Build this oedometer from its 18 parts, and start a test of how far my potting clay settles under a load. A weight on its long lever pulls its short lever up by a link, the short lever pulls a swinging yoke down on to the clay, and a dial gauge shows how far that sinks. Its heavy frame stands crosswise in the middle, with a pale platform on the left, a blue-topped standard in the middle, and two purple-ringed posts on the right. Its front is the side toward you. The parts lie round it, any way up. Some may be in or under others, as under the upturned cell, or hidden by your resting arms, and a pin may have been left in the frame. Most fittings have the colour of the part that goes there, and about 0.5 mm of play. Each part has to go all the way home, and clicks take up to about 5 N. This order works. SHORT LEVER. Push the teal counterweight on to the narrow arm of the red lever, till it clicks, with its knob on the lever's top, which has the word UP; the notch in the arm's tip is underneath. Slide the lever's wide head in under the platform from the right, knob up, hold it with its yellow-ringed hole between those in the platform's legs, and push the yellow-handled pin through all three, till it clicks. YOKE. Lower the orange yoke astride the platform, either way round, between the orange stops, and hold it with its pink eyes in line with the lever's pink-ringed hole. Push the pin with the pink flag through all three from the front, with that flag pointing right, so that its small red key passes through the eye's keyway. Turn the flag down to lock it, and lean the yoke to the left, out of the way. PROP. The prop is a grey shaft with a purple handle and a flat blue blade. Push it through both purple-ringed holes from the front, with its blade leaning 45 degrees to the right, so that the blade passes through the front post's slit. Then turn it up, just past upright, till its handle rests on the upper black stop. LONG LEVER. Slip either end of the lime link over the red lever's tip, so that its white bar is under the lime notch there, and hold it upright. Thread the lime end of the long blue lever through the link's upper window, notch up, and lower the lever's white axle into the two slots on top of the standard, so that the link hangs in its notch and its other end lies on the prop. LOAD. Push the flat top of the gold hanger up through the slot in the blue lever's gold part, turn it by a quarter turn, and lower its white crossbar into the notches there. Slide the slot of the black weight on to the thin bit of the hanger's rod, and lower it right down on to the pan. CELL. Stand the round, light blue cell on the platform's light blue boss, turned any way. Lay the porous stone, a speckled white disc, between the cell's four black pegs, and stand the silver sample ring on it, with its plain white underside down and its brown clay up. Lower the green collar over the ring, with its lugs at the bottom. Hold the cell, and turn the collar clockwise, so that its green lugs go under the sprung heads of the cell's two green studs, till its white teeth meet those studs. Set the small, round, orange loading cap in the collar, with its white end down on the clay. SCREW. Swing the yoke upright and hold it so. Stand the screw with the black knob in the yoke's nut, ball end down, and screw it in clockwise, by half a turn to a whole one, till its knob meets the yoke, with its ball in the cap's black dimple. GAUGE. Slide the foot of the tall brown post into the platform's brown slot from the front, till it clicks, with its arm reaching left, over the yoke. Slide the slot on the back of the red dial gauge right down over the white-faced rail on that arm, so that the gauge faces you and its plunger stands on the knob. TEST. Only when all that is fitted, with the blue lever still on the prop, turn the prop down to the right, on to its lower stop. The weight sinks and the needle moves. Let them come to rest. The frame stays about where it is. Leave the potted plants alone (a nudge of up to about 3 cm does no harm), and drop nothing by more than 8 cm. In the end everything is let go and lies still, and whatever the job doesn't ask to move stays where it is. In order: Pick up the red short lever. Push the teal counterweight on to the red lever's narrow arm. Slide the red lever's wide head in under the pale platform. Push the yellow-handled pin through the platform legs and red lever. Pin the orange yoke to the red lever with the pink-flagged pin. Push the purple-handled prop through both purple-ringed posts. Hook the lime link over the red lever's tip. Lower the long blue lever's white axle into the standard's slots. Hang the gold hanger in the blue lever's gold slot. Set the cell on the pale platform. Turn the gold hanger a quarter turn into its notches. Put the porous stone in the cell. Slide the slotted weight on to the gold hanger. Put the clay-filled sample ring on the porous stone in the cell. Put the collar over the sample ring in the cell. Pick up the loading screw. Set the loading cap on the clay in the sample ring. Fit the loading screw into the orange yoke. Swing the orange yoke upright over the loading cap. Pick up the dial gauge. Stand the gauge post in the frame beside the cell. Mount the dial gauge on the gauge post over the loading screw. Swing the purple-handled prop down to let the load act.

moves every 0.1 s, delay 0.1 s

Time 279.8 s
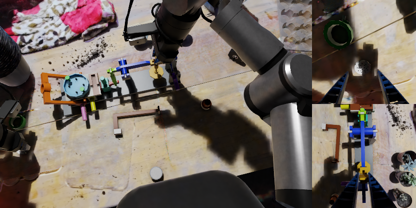C572 R499675340472596494479500598019e557614293 L391705280500600501598500483060e385607223

L499510499
L499509499
L500508499
L500507499
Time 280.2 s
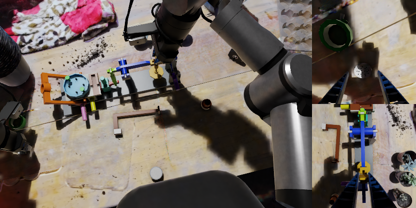C572 R499675340472596494479500598019e557614293 L391709280500600502598500483060e385608224

L499507499
L499505500499500500460
L499503499499500500460
L500502499500500500460
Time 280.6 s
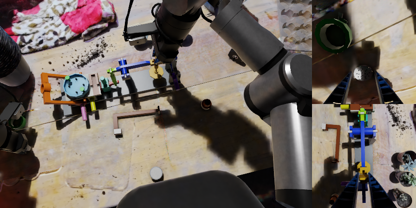C572 R499675340472596494479500598019e557614293 L391710280500600501598500483038e385609225

L501502499500500500472
L501502498499500500487
L499502498
L499502498
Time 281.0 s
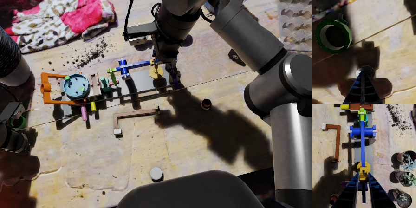C572 R499675340472596494479500598019e557614293 L391710280500600501598500483000e385609225

L499502498
L499502498
L499502498
L499502498
L499502498
L499502498
L499502498
L499502498
L499502498
L499502498500500501530
L499502498500500501530
L501502498499500500522
L503502498499500499505
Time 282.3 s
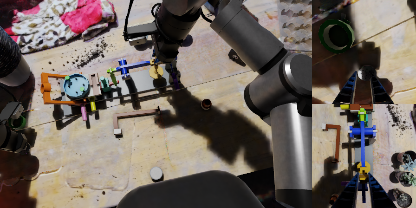C572 R499675340472596494479500598019e557614293 L390710280499600502599501483027e385609225

L503502498
L502502498
L502502498
L502491499
L502481499
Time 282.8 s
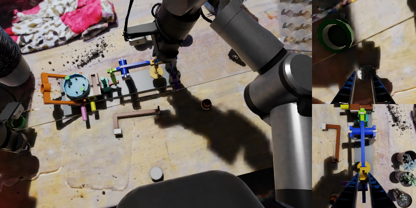C572 R499675340472596494479500598019e557614293 L390710280500600501599501483030e385609224

L501474502
L501473503
L501473503
L500473503
